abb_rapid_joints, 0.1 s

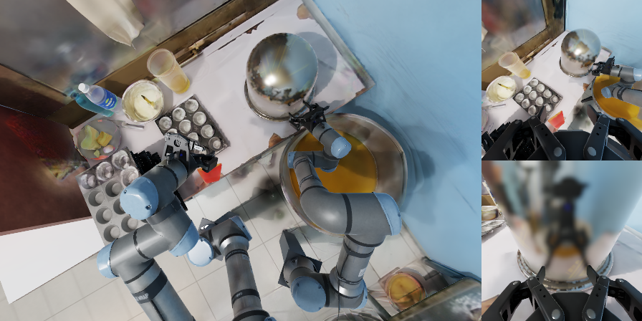R joints -71 -140 -101 27 118 -18, 728 26 53, 53 69 -49, 79 -61 0, 87. L joints -44 -54 -109 -85 69 42, 379 284 433, 50 0 -86, -1 -100 -1, 88. Camera 336 51 1140, 7 14 -99, 32 -94 -11
T_ROB_R: MoveAbsJ [-71.0,-140.0,-100.9,26.5,118.3,-18.2], vmax, fine, tool0;
T_ROB_R: g_MoveTo 87.3;
T_ROB_L: MoveAbsJ [-43.9,-53.6,-109.4,-85.2,69.0,42.3], vmax, fine, tool0;
T_ROB_L: g_MoveTo 87.6;

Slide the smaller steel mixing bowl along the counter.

T_ROB_R: MoveAbsJ [-70.5,-140.4,-99.9,25.8,117.9,-17.8], vmax, fine, tool0;
T_ROB_R: g_MoveTo 87.4;
